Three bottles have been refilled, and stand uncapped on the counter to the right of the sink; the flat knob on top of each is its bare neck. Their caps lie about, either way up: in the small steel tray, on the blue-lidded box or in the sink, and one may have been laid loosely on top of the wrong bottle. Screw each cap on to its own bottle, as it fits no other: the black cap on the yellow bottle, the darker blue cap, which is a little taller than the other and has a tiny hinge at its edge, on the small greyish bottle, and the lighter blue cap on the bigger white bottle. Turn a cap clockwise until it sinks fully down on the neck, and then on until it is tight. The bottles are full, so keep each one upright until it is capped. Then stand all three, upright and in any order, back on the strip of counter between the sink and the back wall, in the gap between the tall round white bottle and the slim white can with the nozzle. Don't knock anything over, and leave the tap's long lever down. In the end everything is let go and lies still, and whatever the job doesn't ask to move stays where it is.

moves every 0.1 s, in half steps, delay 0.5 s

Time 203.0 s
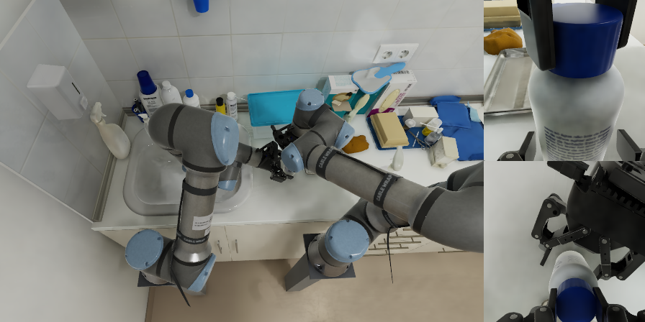C558 R550719394499600500459500591037 L555744393587549495494500400078

hold
L492494501
L482488501
L474484502
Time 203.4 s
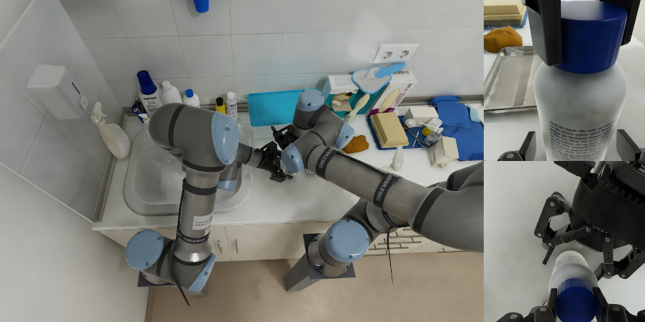C558 R551720394500600499459500591037 L555745393587548495494500400078

L468478502
L464478501
L460476499
L462478499
L460478499
L458478499502500500500
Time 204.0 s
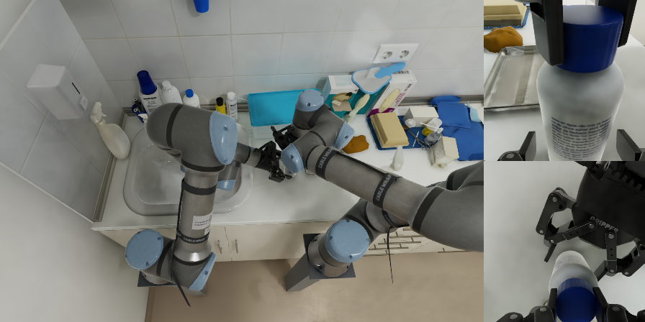C558 R551720394500600499459501591037 L553744394587548495494499400078

L458478499
R500488500 L460482495504498500500
R498478502500496500490 L461484493
R496466502 L463488491
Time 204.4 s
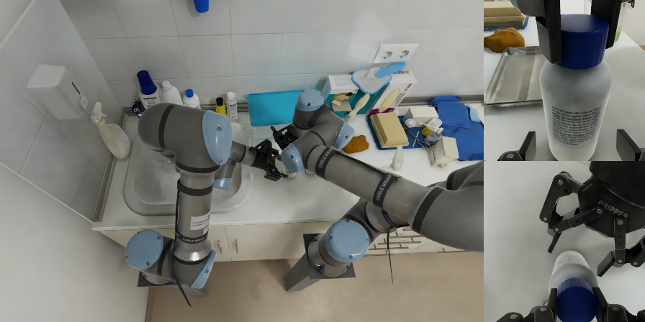C558 R550720394500600499459501591037 L548741393587548495494499400078

R496458502500494500490 L465490488
R496464502 L471492490504498500500
R488472507500486500490 L469494488
R481480511500478500490 L467496484506498502500
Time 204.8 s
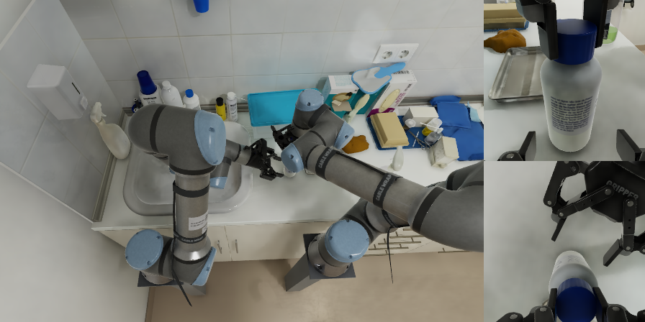C558 R550719394500600500459500591037 L543739393587548495495500400078

R473486518500470498490 L463496481506498502500
R473490518500470498490 L465496482506498502500
R469494520500466498490 L463498481
R468496522500464500490 L463498481
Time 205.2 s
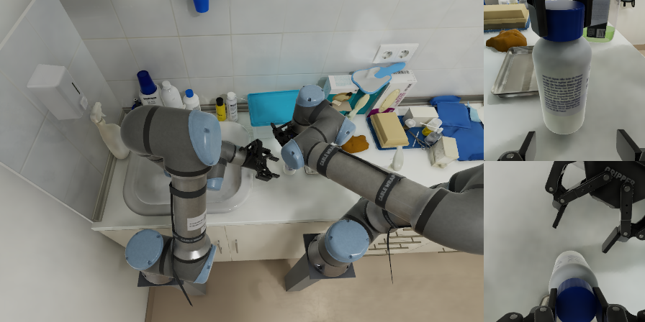C558 R550715395500600500457500590037 L539738392587548497496501400078

R464498525500462500490 L461500481
R469500520500468500490 L469500484
R468500522500466500490 L469500484498500502500
R468500522500466500490 L469500486496502502500
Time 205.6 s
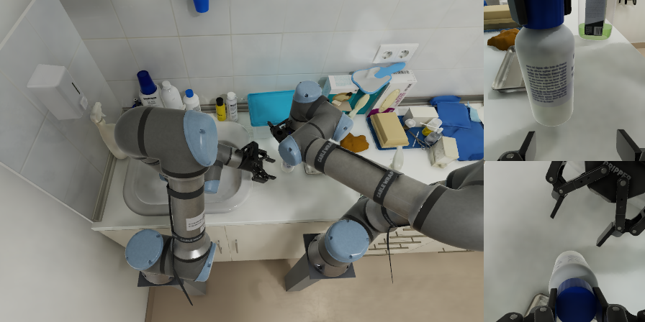C558 R547713397500600500447500585037 L535738390587549498496503400078

R466500525500462500490 L469500486494504502500
R471500520500468500490 L473502490494504502500
R470500522500468500490 L473502488494504502500
R468500522500466500490 L473502488494504502500
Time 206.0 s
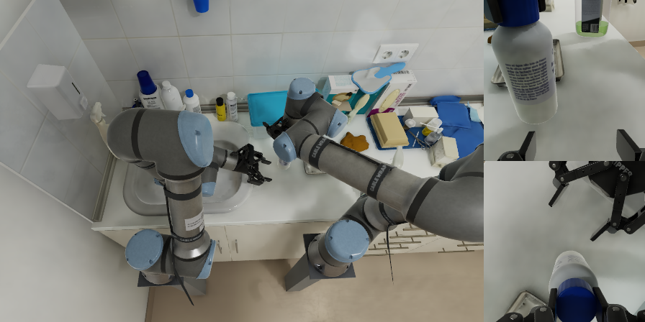C558 R543713399500600500435500576037 L531738388587549499497504400078

R464500525500464500490 L471502488494504502500
R467500520500468500490 L475500490
R466500523500468500490 L477498488
R466500523500468498490 L477498488500500500500
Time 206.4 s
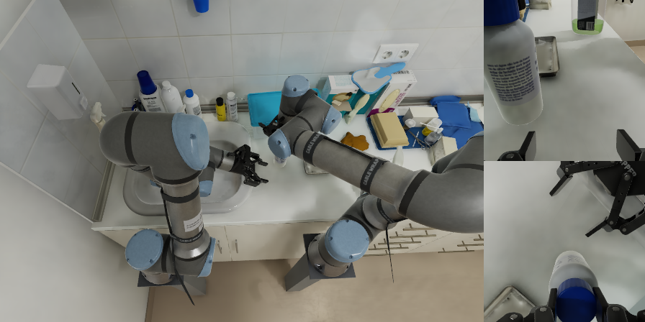C558 R539713402500600500425500566037 L527738386587550497495501400078

R464500525500468498490 L477496486
R464500525500468498490 L479496485502500498500
R462500525500468500490 L479496487
R462502525500468500490 L481496487
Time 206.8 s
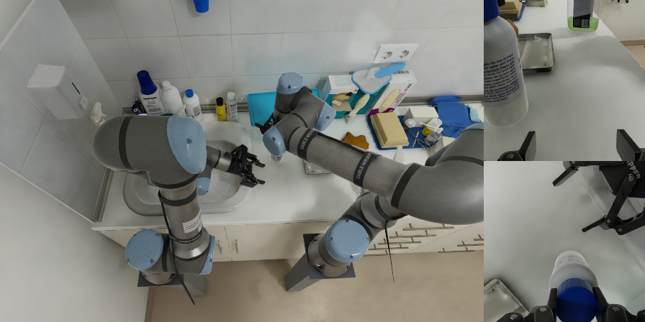C558 R535712405500600500417500555037 L524739385586550494494499400078

R460502525500468500490 L481496487502500496500
R458500527500470500490 L481496487
R462500525500472500490 L483496489
R462500525500474500490 L487496493
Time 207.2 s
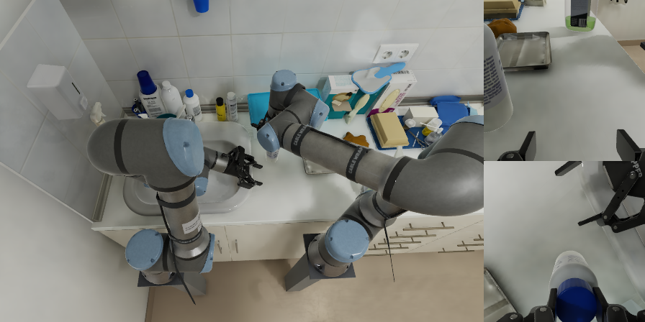C558 R530712408500600500410500544037 L521738383586550494494499400078

R462500523500476500490 L492498495
R462500525500476500490 L496498496
R460500525498476500490
R458500525498476498490
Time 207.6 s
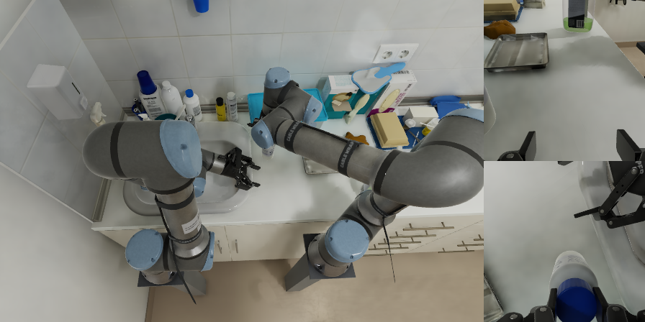C558 R526712411500600500405500532037 L519738381587549494494499400078

R460502525498478498490
R460502523500480498490
R460502523500482500490
R460502525500482500490
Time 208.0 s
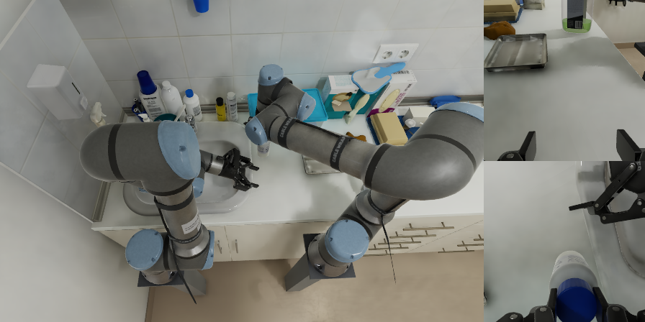C558 R521712414500600500402500522037 L518738381587549495494500400078

R460500525500482500490
R458500525500484500490
R458500525500484500490
R458502525500484498490
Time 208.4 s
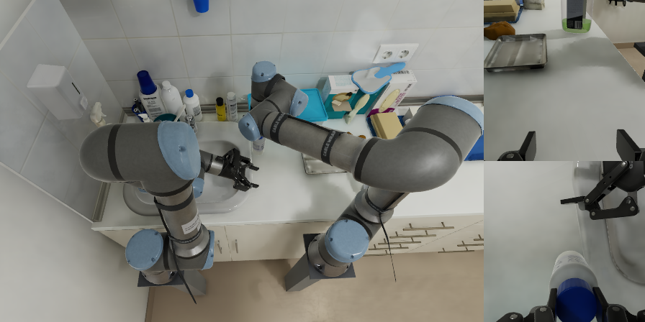C558 R516712417500600500401500513037 L518738381587549495494500400078

R460502523500484498490
R462502523500484498490
R462502523500484500490
R460502523500484500490
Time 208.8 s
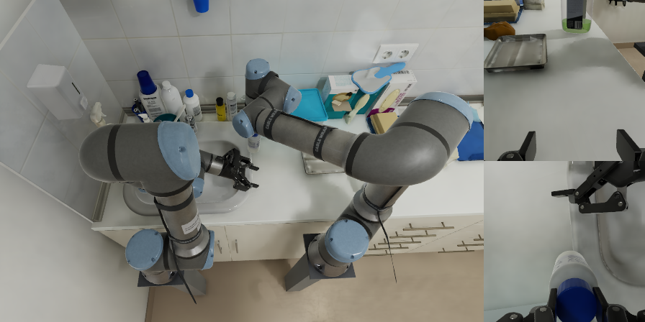C558 R511712420500600500400500506037 L518738381587549495494500400078

R460500525498484500490
R458500525498484500490
R458500525498484498490
R458502525500484498490
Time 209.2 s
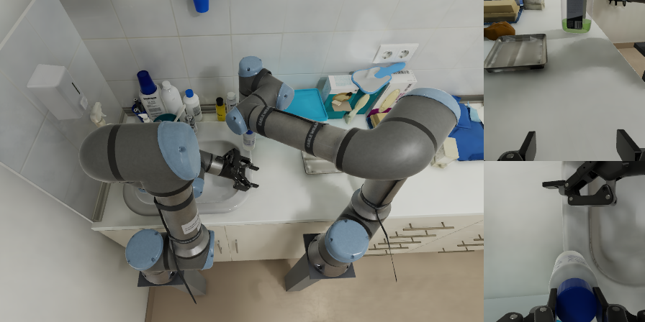C558 R506711423500600500400500500037 L518738381587549495494500400078

R460502523500484498490
R462502523500482500490
R462502523500482500490
R460502523500480500490
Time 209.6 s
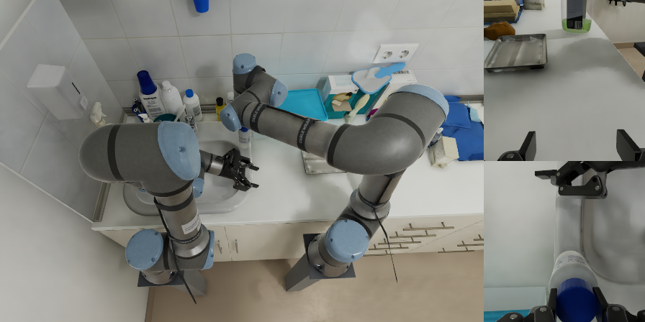C558 R501711426500600500400500493037 L518738381587549495494500400078

R460502523500478500490
R458502525500478500490
R458500525500478498490
R467502520498482498490
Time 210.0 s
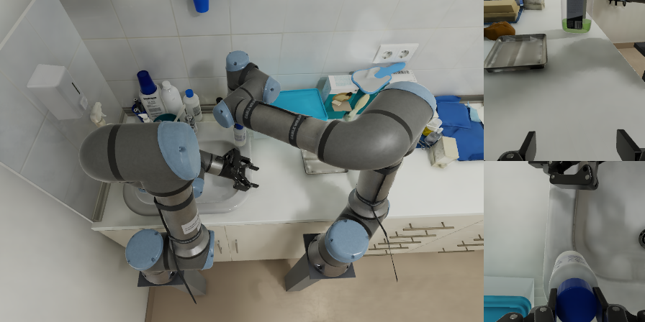C558 R496711429500600500401500486037 L518738381587549495494500400078

R467502520498480498490
R467502520500480498490
R464502523500476500490
R462500523500474500490
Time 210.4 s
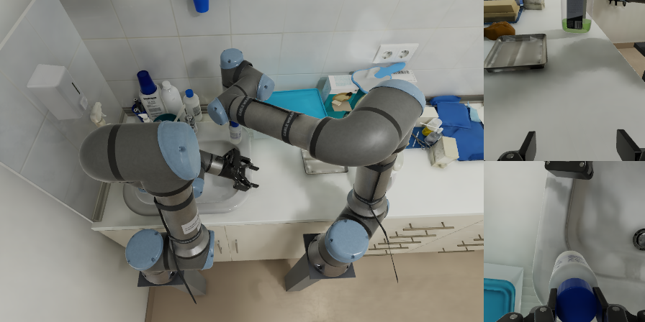C558 R491711432500600500403500477037 L518738381587549495494500400078

R460500523500474500490
R460500525500472500490
R460502525500470498490
R460502525500468498490
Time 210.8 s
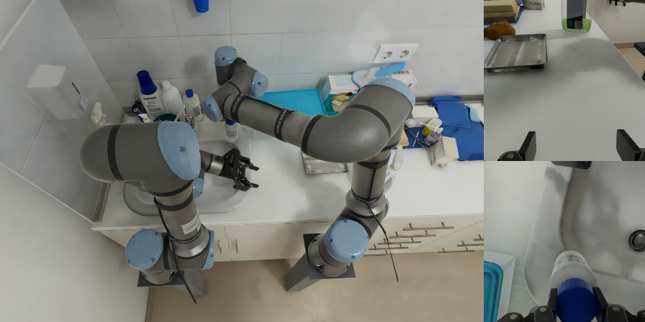C558 R487711435500600500405500470037 L518738381587549495494500400078

R460502525500468498490
R467502520500474498490
R467502520498474500490
R468502522498476500490
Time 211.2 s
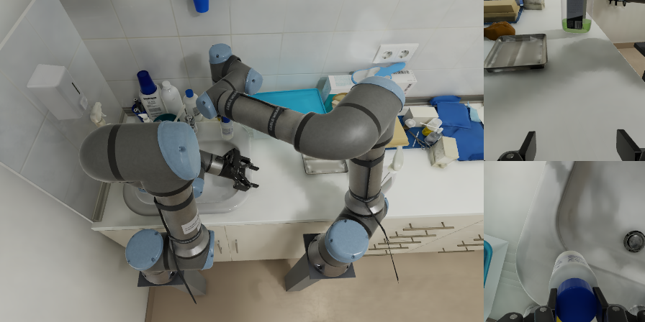C558 R482711438500600500409500459037 L518738381587549495494500400078

R466502525498474500490
R464502527500472500490
R466504527500474500490
R468504528500476498490
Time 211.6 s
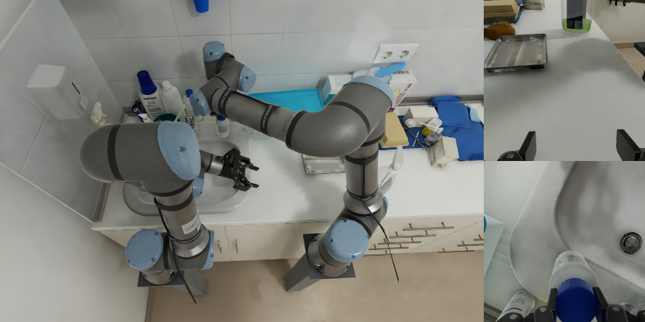C558 R478710441500600501414500448037 L518738381587549495494500400078

R468504530500480498490
R468506532500482498490
R468506534500482498490
R469506536500484500490
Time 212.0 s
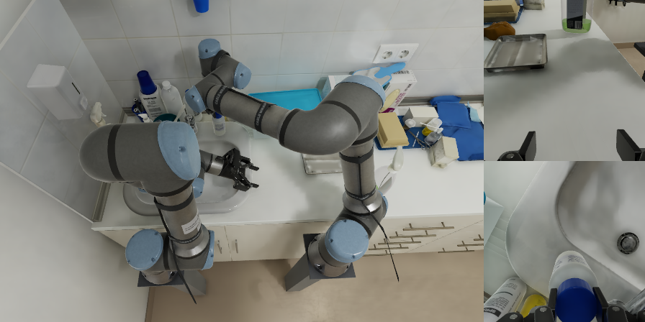C558 R473710444500600500421500439037 L518738381587549495494500400078

R471506536500484500490
R473506538500488500490
R475508540498490500490
R477508542498494498490
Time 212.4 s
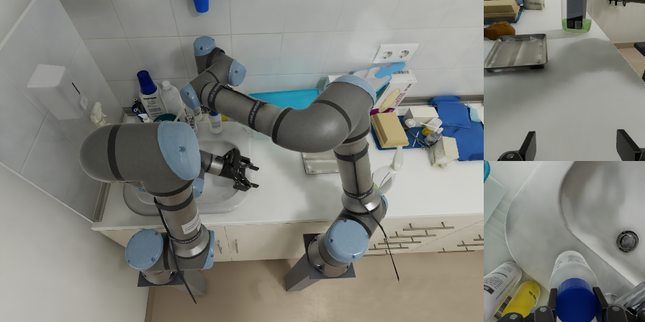C558 R469710448500600500426500433037 L518738381587549495494500400078

R477510542
R479510544
R481510543
R483510543
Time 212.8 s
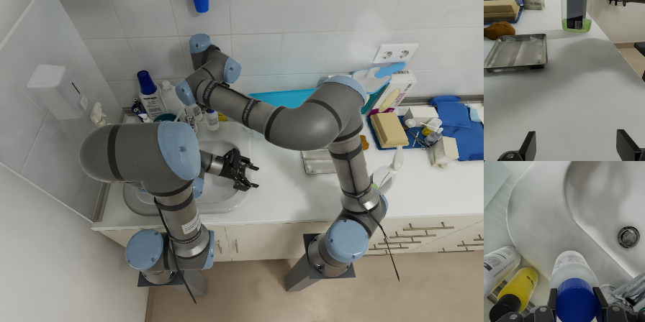C558 R466711452500600501430500428037 L518738381587549495494500400078

R483510543
R485510541
R487510539
R490510531
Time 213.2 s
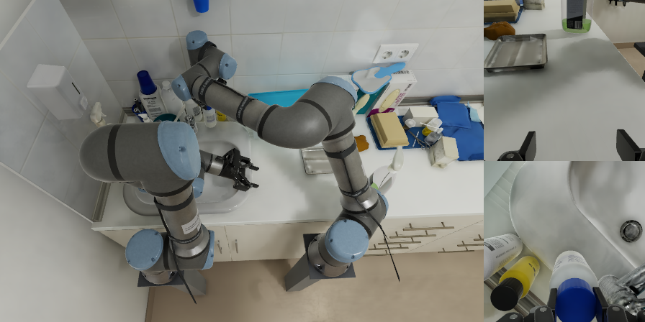C558 R463711457500600500431500427037 L518738381587549495494500400078

R494510528
R496510526
R498508526
R500508526
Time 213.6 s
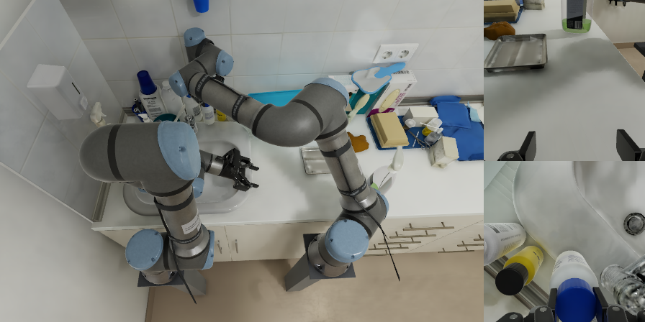C558 R460712462500600500431500427037 L518738381587549495494500400078

R500508524
R500508522
R501508520
R501508518
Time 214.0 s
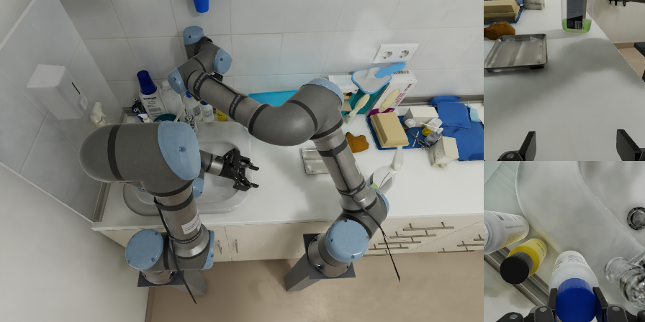C558 R459713466500600500431500427037 L518738381587549495494500400078

R501508516
R501506514
R501506512
R501506512
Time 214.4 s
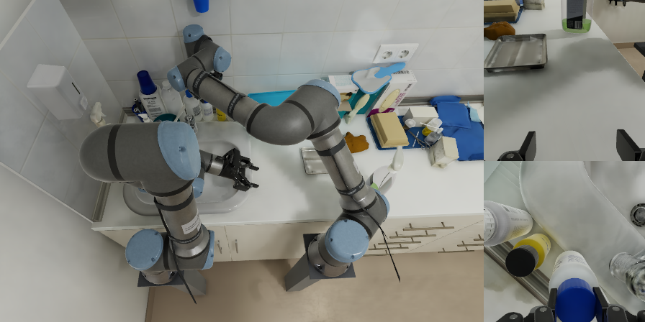C558 R459713469500600500431500427037 L518738381587549495494500400078

R503506510
R503506510
R503506510
R503506508
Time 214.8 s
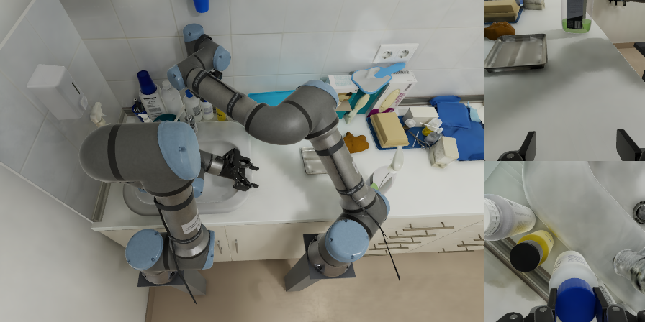C558 R459714471500600500431500427037 L518738381587549495494500400078

R503506508
R503506508
R503506508
R503506508
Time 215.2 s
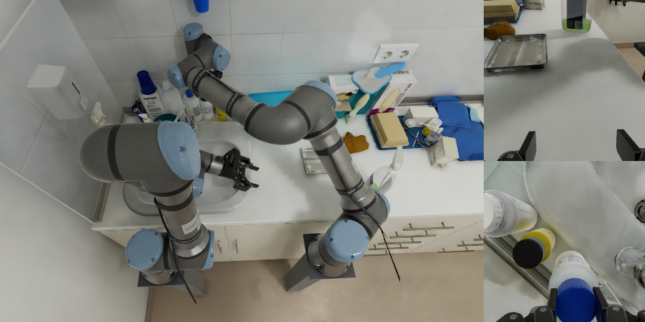C558 R459714472500600500431500427037 L518738381587549495494500400078

R503506508
R503506508
R501506508
R503506508
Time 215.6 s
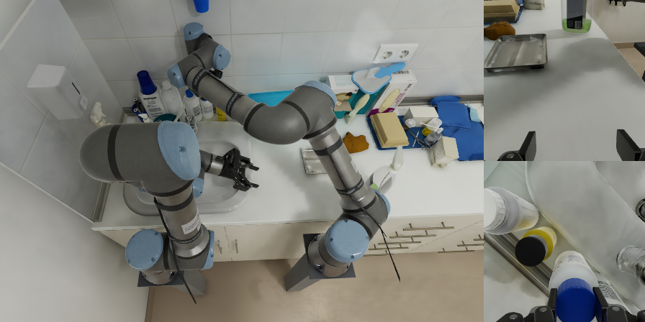C558 R459714473500600500431500427037 L518738381587549495494500400078

R502506506
R502504504
R502504502
R502504500
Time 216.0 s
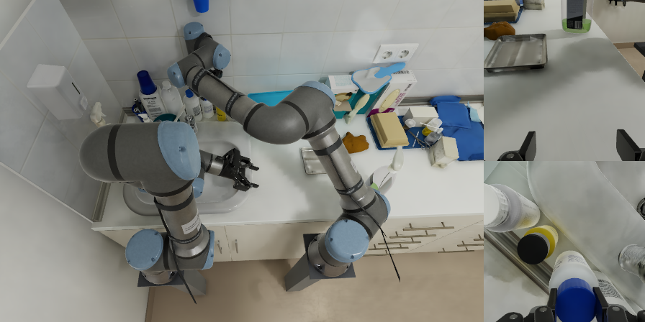C558 R459714474500600500431500427037 L518738381587549495494500400078

R502504500
hold
hold
hold
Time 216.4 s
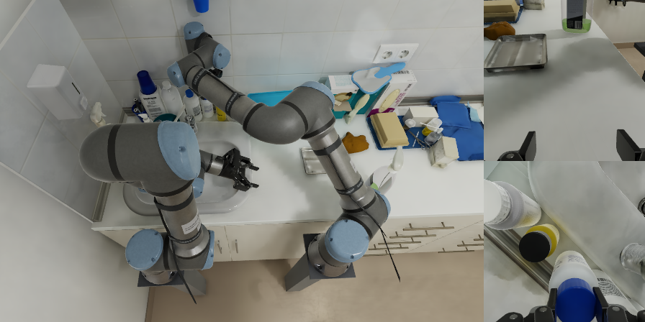C558 R459715474500600500431500427037 L518738381587549495494500400078

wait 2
R500506500
R502510498
R502514498
R504518498
R504516498
R504514498
R502510498
R502508498
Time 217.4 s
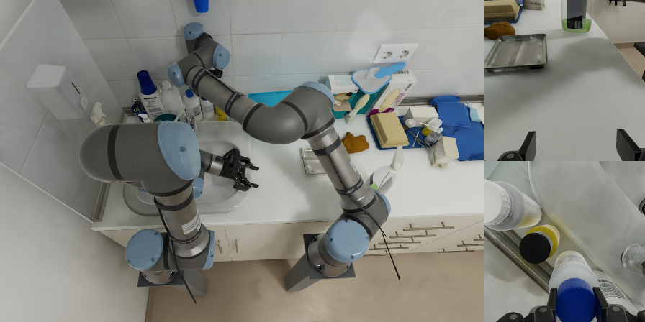C558 R459716474501600500431500427037 L518738381587549495494500400078

R500506500
R500506500
R500504500
R500504500
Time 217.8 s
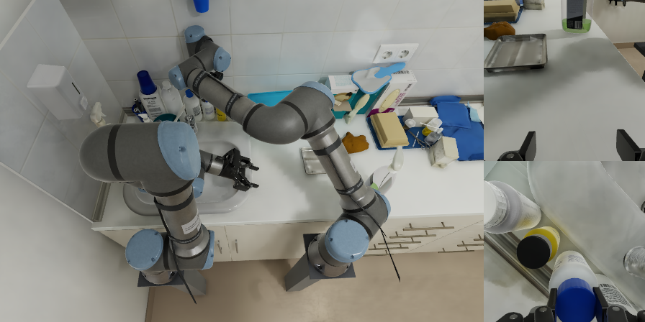C558 R460719474501600499431500427037 L518738381587549495494500400078

R500506500
R500506500
R500506500
R500504500
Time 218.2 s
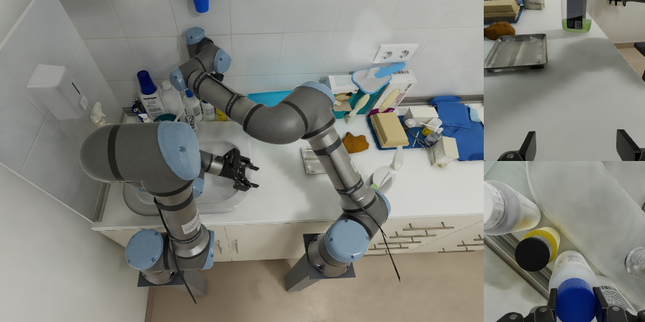C558 R460720474501600499431500427037 L518738381587549495494500400078

R500504500
R500504500
R500506500
R500506500
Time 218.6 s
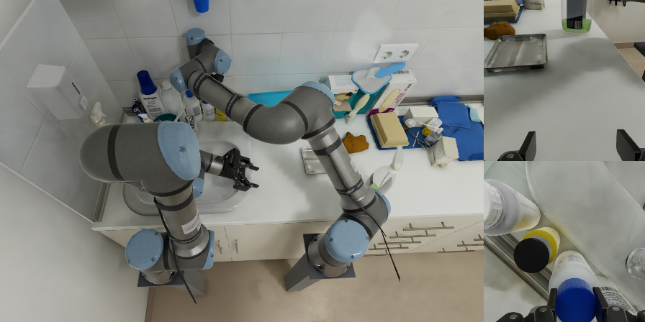C558 R460721474501600499431500427037 L518738381587549495494500400078

R500506500
R500504500
hold
hold
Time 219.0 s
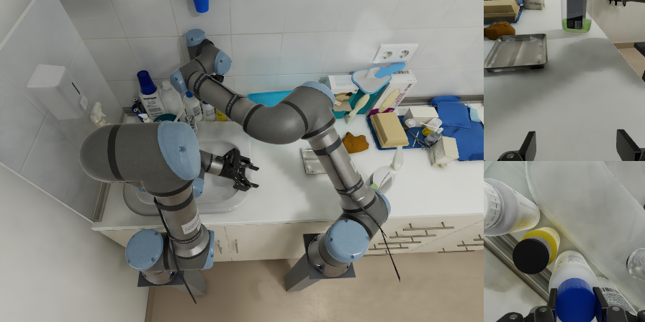C558 R460721474501600499431500427037 L518738381587549495494500400078

hold
R500502500500498500514
R500502500500498500511
R500502500500498500511
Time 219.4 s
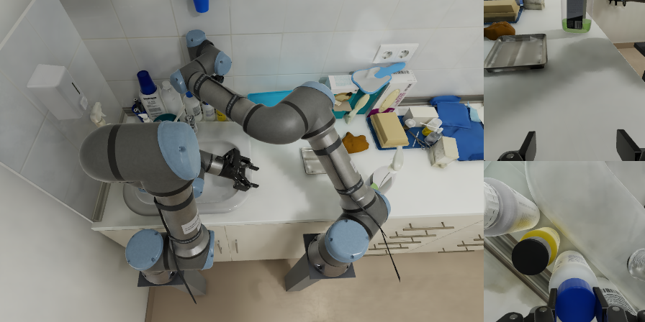C558 R460722474501600500431500427037 L518738381587549495494500400078

R500502500500500500511
R500500500500500500508
hold
hold
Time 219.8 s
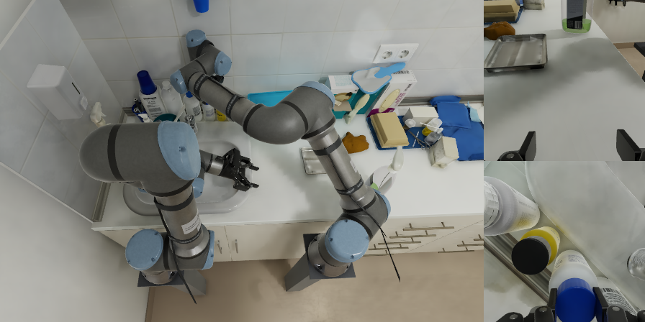C558 R460722474500600500432500427037 L518738381587549495494500400078

hold
hold
hold
hold
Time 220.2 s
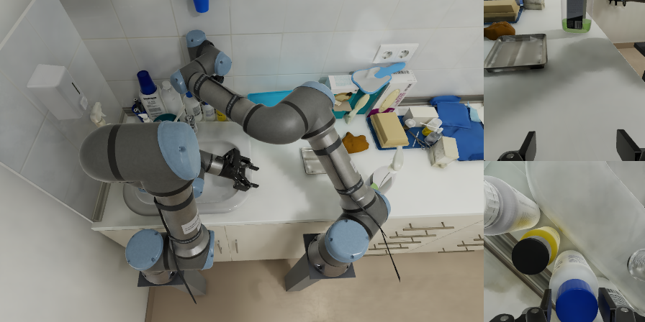C558 R460722474500600500432500427048 L518738381587549495494500400078

hold
R500478500
R500456500
R500426500
R500402500
R492400501
R486406501502502502500
R474430500
R464454501502504502500
R456474499502506502500
R456486501500506502500
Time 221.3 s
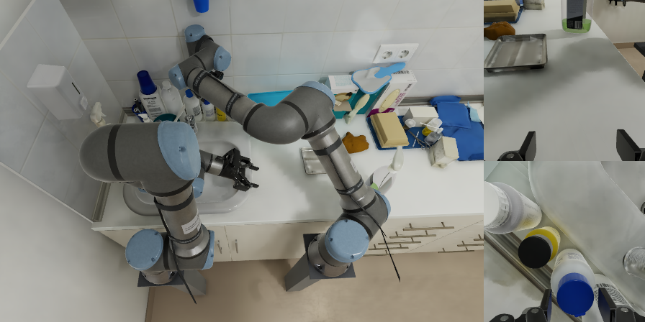C558 R460714474501600499432500427048 L518738381587549495494500400078

R462492501
R464496501500504500500
R466496500500504500500
R466498500
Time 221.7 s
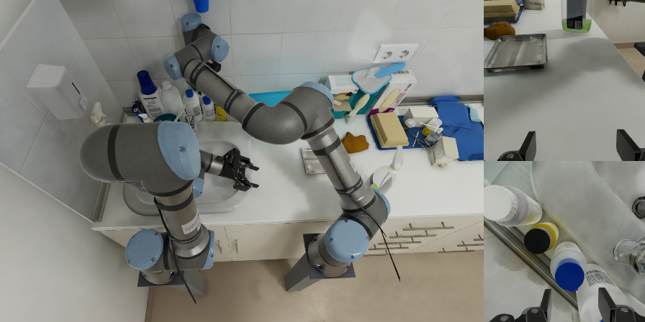C558 R457706474500600500431500428048 L518738381587549495494500400078

R468498500502504500500
R470498500
R472500500
R476500500500504502500
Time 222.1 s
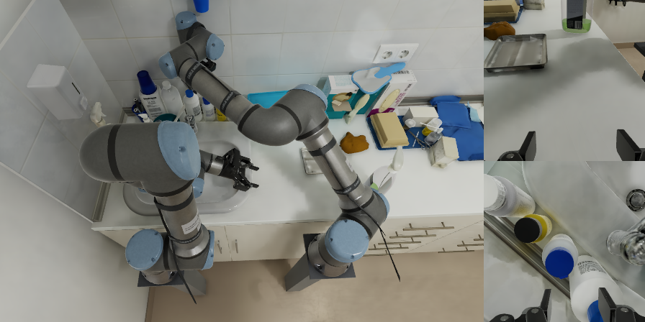C558 R452705475500600500429500429048 L518738381587549495494500400078

R478500500
R480500499
R484498499
R484498499
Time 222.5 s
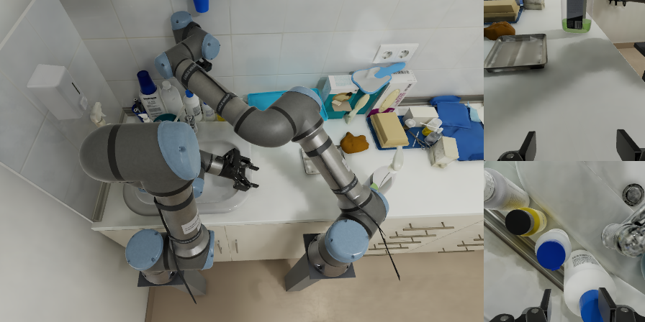C558 R449705475500600501428500431048 L518738381587549495494500400078

R486498499
R486498497502502500500
R486500497
R488500499
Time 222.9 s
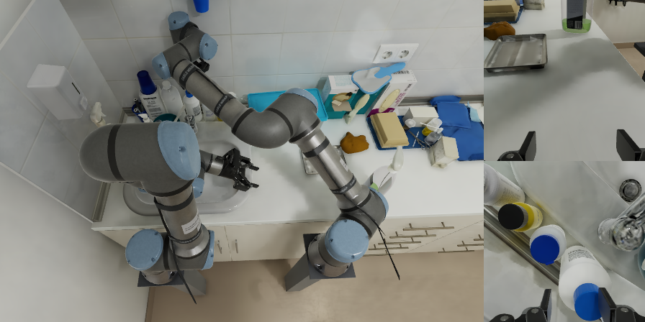C558 R446705475499600501427500432048 L518738381587549495494500400078

R488500499
R488498501
R490498499
R490498499
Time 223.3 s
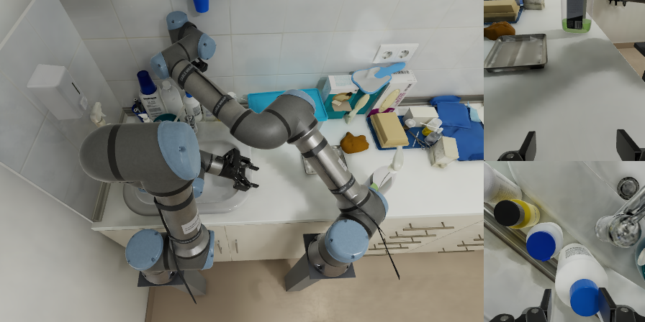C558 R445705475499600501427500432048 L518738381587549495494500400078

R490500499
R490500499
R490500499500502500500
R490500499
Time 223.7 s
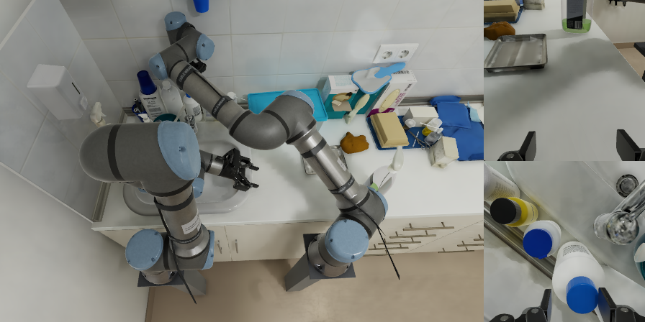C558 R444705475499600502426501432048 L518738381587549495494500400078

R490498499
R490498499
R492498499
R494500498
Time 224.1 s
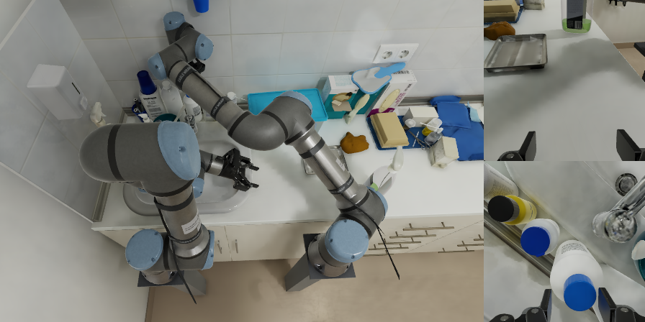C558 R443705475499600502426501432048 L518738381587549495494500400078

R496500498
hold
hold
hold
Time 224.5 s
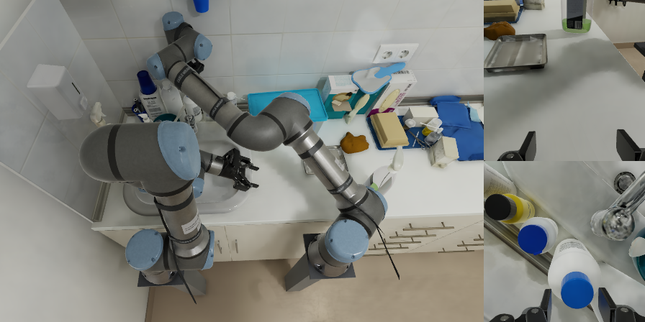C558 R442705475499600502426501433048 L518738381587549495494500400078

hold
hold
hold
R500506502
